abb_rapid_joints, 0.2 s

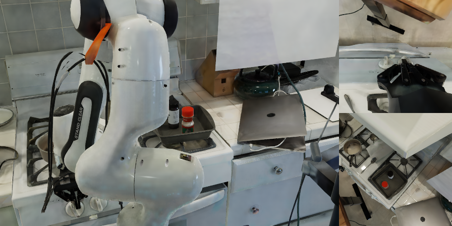R joints -6 18 33 -156 -51 168 57, 294 231 -52, 1 2 -100, -33 95 1, 0. Camera -571 -57 748, 88 -1 -48, -1 -100 0
MoveAbsJ [-6.3,17.6,32.9,-156.0,-51.1,167.6,57.3], vmax, fine, tool0;
g_MoveTo 0.3;

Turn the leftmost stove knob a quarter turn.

MoveAbsJ [-4.5,18.7,33.0,-154.7,-50.9,166.2,58.7], vmax, fine, tool0;
g_MoveTo 0.0;
